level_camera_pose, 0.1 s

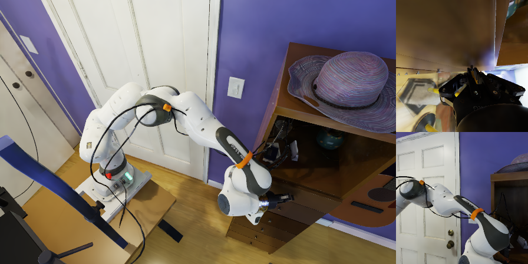R 386 854 355, 87 43 24, 47 -86 -18, 15. Camera 404, 0 76 65, 100 0 0
R597713339587543524547414482015

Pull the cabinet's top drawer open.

R591713326587543524548414482001
